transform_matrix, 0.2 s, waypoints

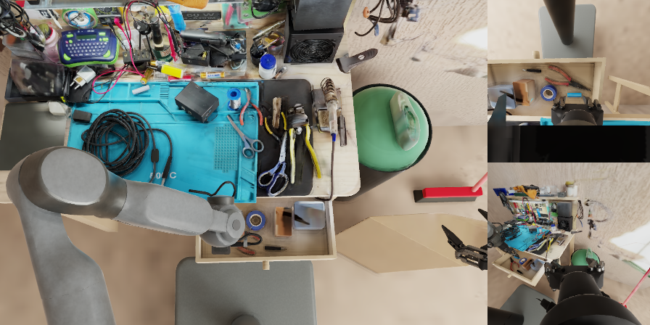R 295 -460 208, 76 30 -58, 37 -93 1, 89. L 355 57 -56, 17 0 -99, 0 100 0, 60. Camera 180 7 1074, 28 -1 -96, -3 -100 0
right matrix: 0.534 0.367 0.761 0.295 0.219 -0.930 0.295 -0.460 0.817 0.009 -0.577 0.208; gripper: 0.089
left matrix: -0.985 0.003 0.172 0.355 0.003 1.000 0.002 0.057 -0.172 0.002 -0.985 -0.056; gripper: 0.060

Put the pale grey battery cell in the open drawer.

left matrix: -0.985 0.002 0.172 0.355 0.002 1.000 0.001 0.058 -0.172 0.002 -0.985 -0.047
